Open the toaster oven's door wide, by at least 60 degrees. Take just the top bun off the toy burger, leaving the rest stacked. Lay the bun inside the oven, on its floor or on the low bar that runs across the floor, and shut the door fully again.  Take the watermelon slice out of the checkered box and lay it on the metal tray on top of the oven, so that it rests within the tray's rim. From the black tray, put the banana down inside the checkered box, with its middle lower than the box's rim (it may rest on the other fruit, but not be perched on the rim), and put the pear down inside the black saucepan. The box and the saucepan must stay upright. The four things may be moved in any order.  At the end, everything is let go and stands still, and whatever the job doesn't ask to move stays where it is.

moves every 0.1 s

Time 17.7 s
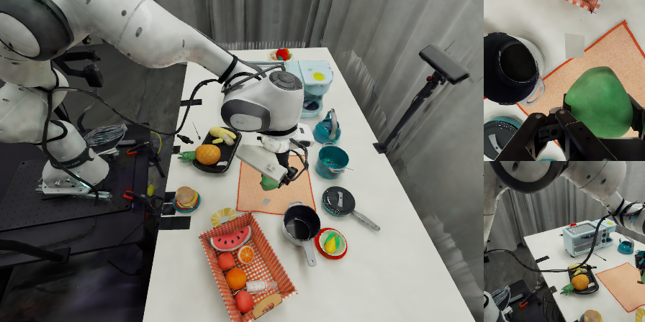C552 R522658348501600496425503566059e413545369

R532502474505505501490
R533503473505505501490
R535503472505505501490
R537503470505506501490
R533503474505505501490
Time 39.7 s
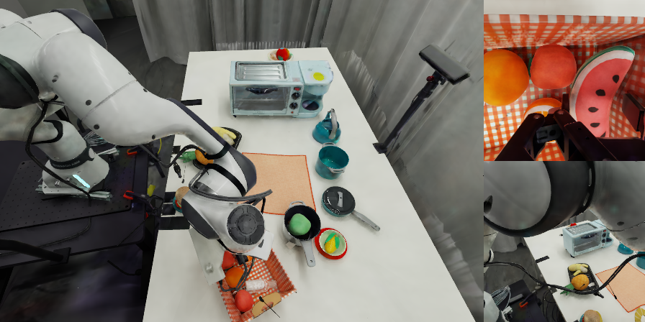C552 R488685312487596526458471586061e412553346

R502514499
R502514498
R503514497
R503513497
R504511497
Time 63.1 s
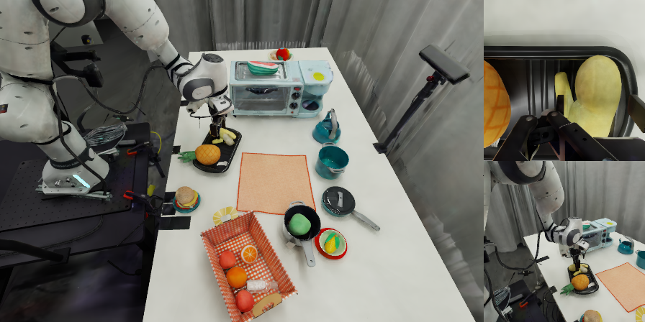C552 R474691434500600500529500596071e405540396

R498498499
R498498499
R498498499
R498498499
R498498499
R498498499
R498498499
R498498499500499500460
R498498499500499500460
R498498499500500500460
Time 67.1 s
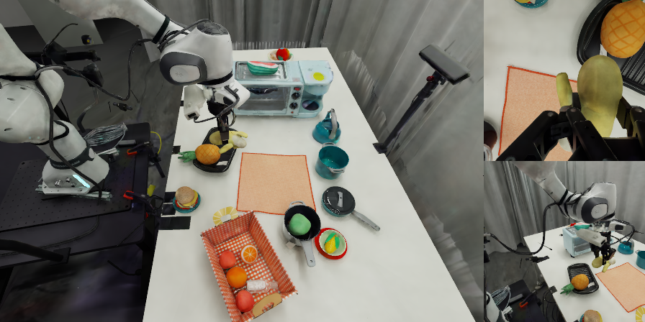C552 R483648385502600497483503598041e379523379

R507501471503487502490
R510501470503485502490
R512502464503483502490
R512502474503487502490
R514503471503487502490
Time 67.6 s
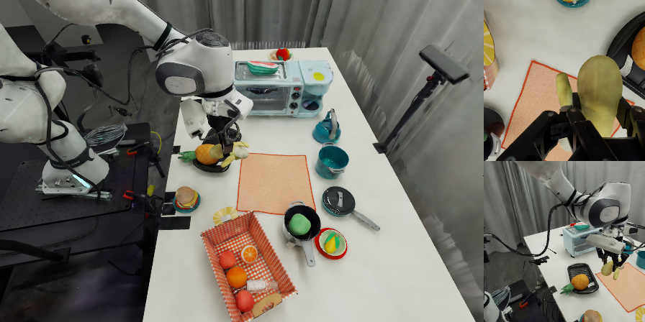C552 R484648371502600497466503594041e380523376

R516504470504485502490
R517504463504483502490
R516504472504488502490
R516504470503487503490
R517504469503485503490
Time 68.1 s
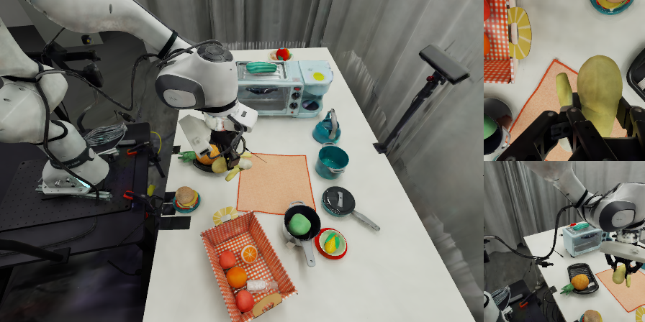C552 R487648358502600497451503587041e383524374

R518504463503483503490
R515504472503487502490
R515504469504487502490
R516504467504485502490
R518504462504483502490
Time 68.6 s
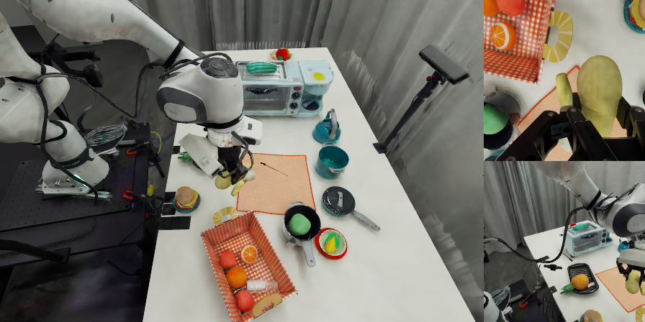C552 R490649344502600497436503577041e386526371

R516504471504488502490
R516505469504487503490
R517505468504485503490
R519505462504483502490
R517505471504487502490
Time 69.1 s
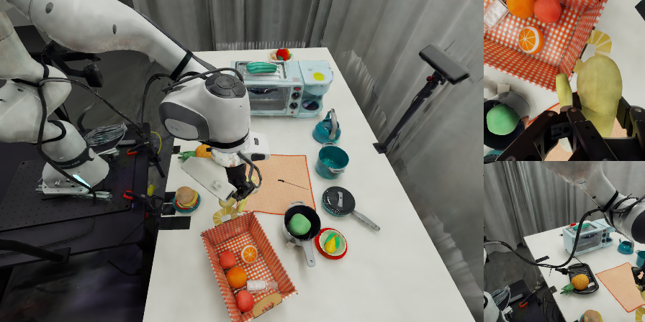C552 R492649330501600497424503565040e391529367

R517505469504487502490
R518505467504485502490
R519505461504483501490
R517505471504487501490
R517506468505487501490
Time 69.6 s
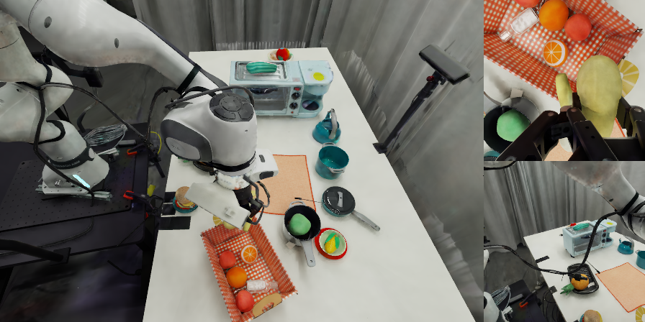C552 R495649317500600496414502551040e395532362

R518506467505485501490
R520505461505483501490
R518505471505487501490
R519506469505487501490
R520507468505485501490
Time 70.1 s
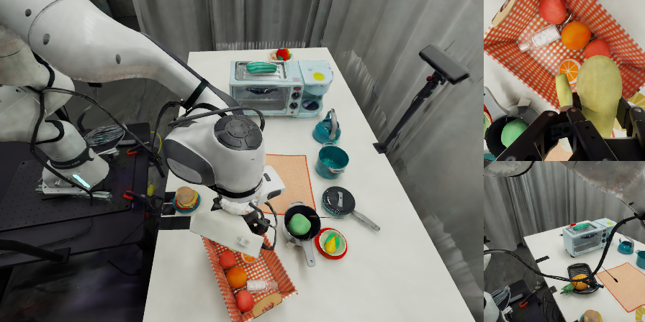C552 R497649303500600496407501536040e400536357

R521507465505484501490
R519507472505487500490
R519507475505488500490
R518507481505489500490
R518506484505490500490
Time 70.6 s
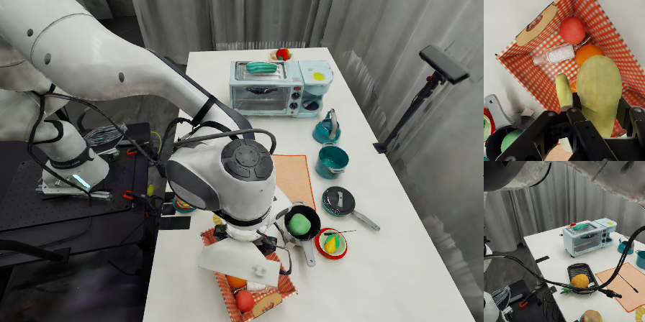C552 R500650291499600496402500522040e404541351

R517505486505491500490
R516505488505492500490
R514505491505493500490
R513506493505494500490
R513506494505494500490
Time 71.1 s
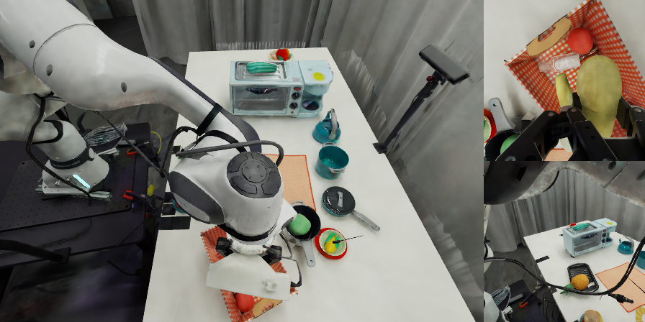C552 R502650286499600496401499515040e406544349

R513506494505494500490
R512505494505494499490
R511505497505496499490
R510505500505497499490
R510505502505498500490
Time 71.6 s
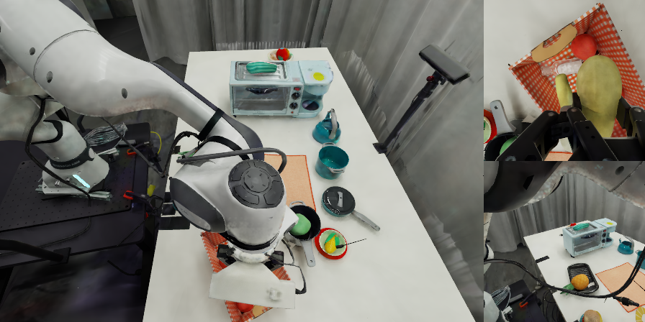C552 R502650283499600496401500512040e407546347

R510505504505498500490
R510505504505498500490
R509505504505498499490
R509505503504498499490
R506503501503499499490
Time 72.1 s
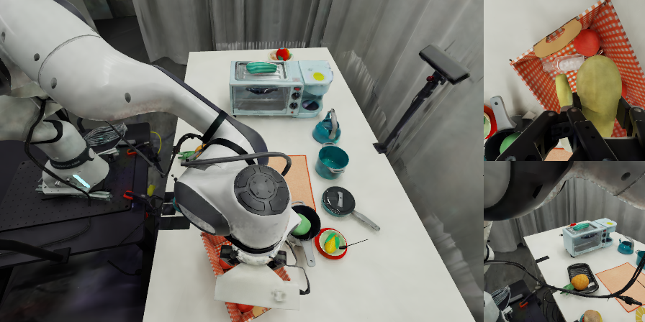C552 R504651284499600499400499510040e408548346

R504501500
R502499501
R501498501
R499498501
R499499501
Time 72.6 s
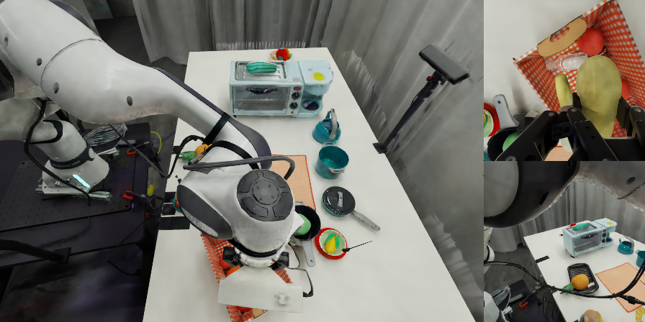C552 R505651284500600501400499510040e408549345

R498500501
R498500501
R498500501
R498500501
R498500501
R498500501
R498515501
R499530501
R500540500
R503549498
R505552497
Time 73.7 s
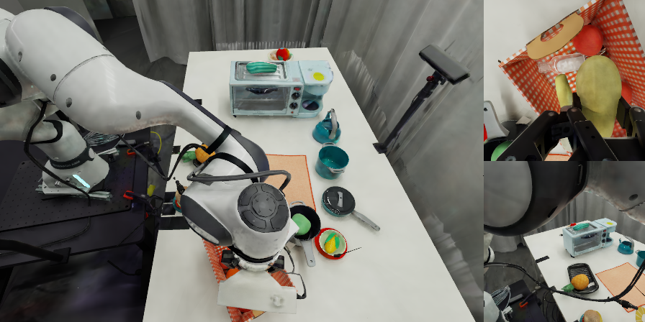C552 R503661285497600502400497510040e410552344

R506549497
R506535497
R506529497
R506523497498500497490
R506521497498500497490
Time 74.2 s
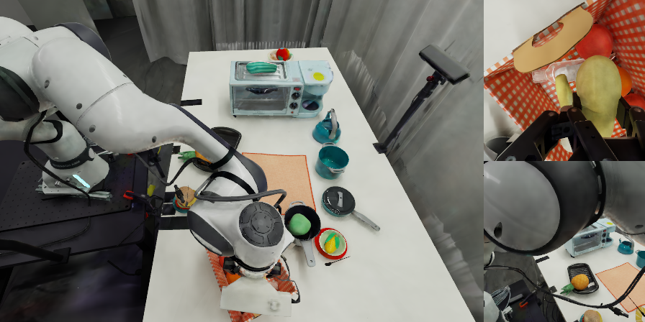C552 R503674285497600502400497509040e413557342

R506519497
R506518497
R505515497
R506514496
R506513496
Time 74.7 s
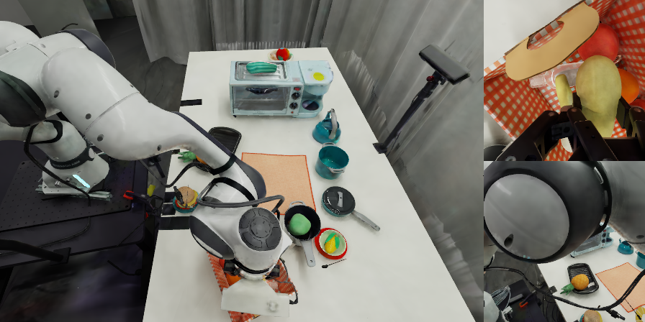C552 R503680285497600501400497509040e415559341

R506511496
R506510496
R506509496
R506507496
R506507496
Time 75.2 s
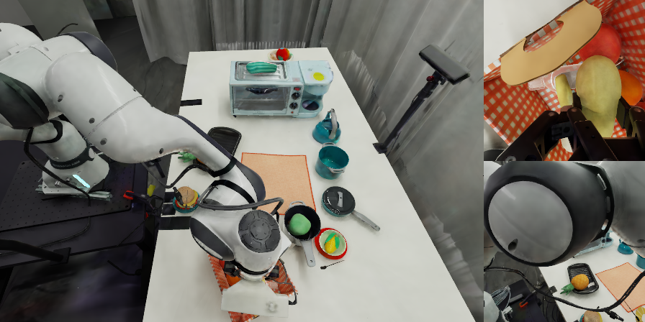C552 R503682285497600501400497509040e415560341

R506506496499500498523
R506505496499500498522
R506505496499500498522
R506505496499500498516
R506504496499500498506
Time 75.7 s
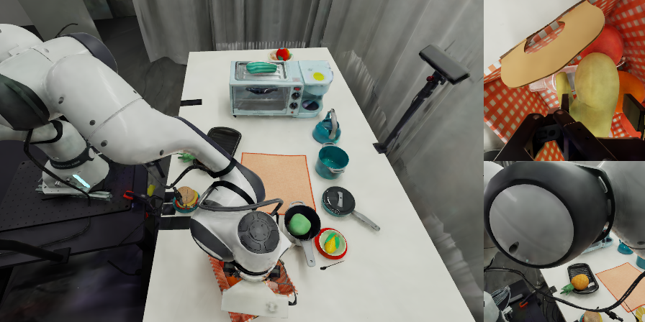C552 R504682285498600501400498510062e415561340

R505503497
R504501498
R502500498
R501499499
hold
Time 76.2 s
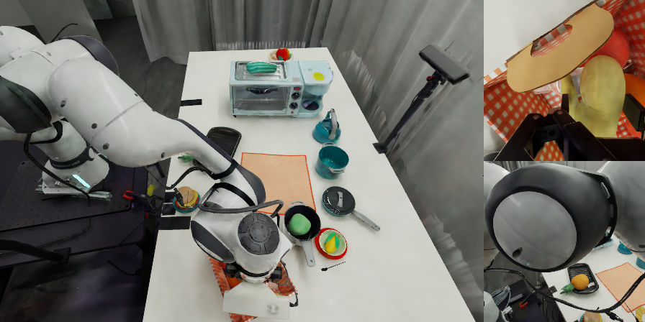C552 R505683284500600501400500510062e415561340

hold
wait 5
R499476500
R499452500
R498431502
R495417506501501502500
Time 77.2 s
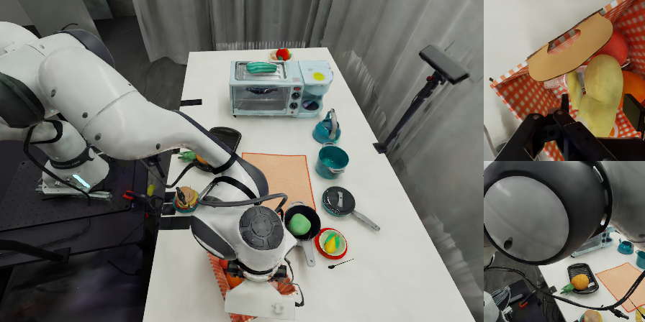C552 R507673283501600500400501510062e414558341

R493423521503504504500
R492437534505507506500
R493461546507510508500
R495480553508512509500
R497492555508513510500
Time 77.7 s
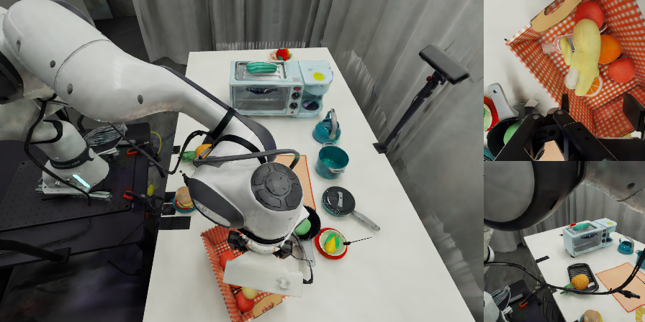C552 R507654294496600506402495517062e410550346

R498497543507511507500
R499496543507511507500
R499494544508512507500
R500493549509514508500
R501493541508511506500
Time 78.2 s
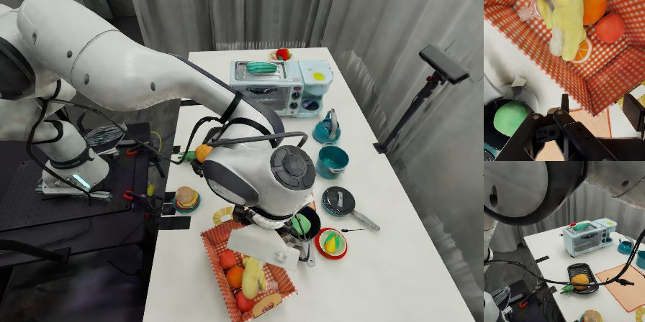C552 R507654310489598515405485529062e411550349

R502493543508511506500
R501494545508512507500
R501494550509514508500
R501494542507511507500
R502494543507511507500
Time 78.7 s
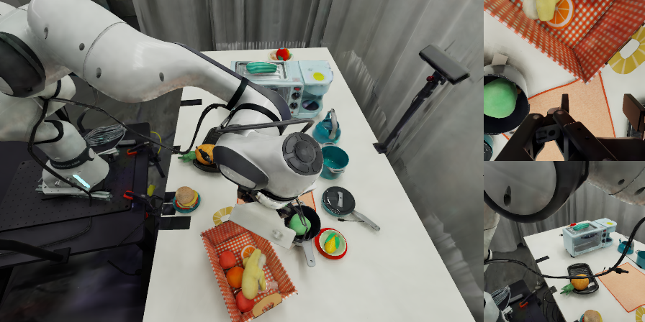C552 R508653325485596524411477539062e412550351

R502494545508512507500
R503495550509513508500
R502495541508511507500
R502496542508511508495
R503495545508512508495
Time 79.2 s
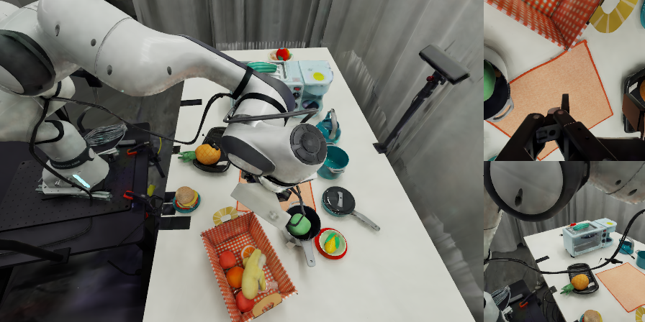C552 R510652340482592534418467547059e414550354

R503495550509513509500
R502495541507511507500
R502495542507511507500
R502494545508512508500
R501494550509513509500
